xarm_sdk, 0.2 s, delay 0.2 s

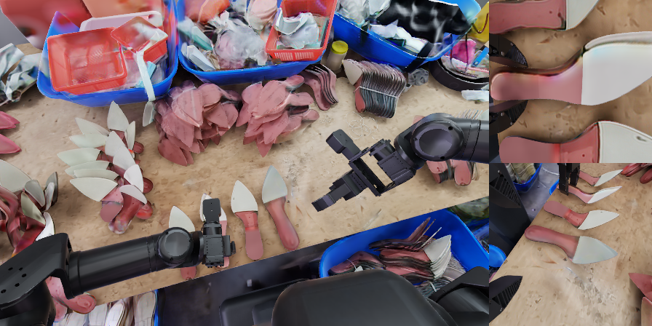R 307 -171 168, -2 45 -89, 41 -81 -42, 94. L 254 147 13, 0 1 -100, -12 -99 -1, 51. Camera 159 80 856, 41 -9 -91, -22 -97 -1
right.set_servo_cartesian([307.3, -170.9, 168.0, -155.1, -9.4, 22.4])
right.set_gripper_position(846)
left.set_servo_cartesian([253.6, 146.5, 12.6, -179.6, -0.1, -6.7])
left.set_gripper_position(459)

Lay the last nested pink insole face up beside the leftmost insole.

right.set_servo_cartesian([307.3, -171.0, 167.9, -155.1, -9.5, 22.4])
right.set_gripper_position(849)
left.set_servo_cartesian([254.2, 146.6, 11.2, -179.6, -0.2, -6.7])
left.set_gripper_position(631)
